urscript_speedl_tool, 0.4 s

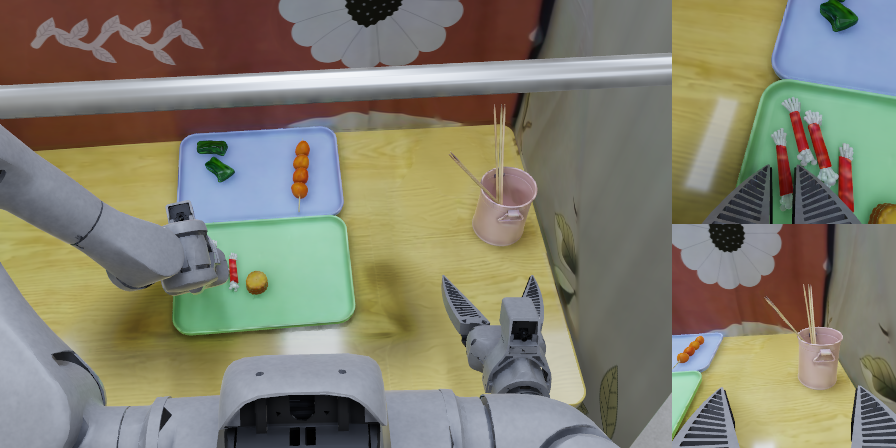R 228 991 601, -1 37 93, 100 1 1, 119. L -235 1126 701, -12 88 45, 96 0 27, 20. Camera 1149, 0 81 58, 100 0 0

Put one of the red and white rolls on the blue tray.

speedl(in_tool([0.000, 0.000, 0.000, 0.00, 0.00, 0.00]), a=5) # right
rq_move(2) # right
speedl(in_tool([-0.001, 0.000, 0.000, 0.00, 0.00, 0.00]), a=5) # left
rq_move(244) # left
